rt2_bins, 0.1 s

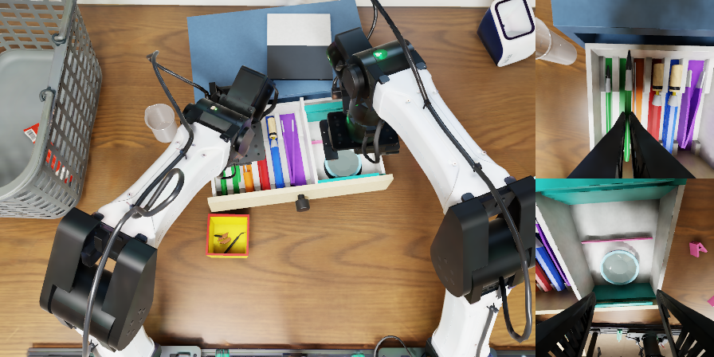R 352 -110 133, -5 -2 -100, 12 -99 1, 74. L 367 98 110, 30 2 -95, 15 -99 3, 7. Camera 33 39 898, 33 0 -94, 0 -100 0

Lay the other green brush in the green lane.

0 135 107 125 128 127 119 73 128 128 127 128 128 128 255
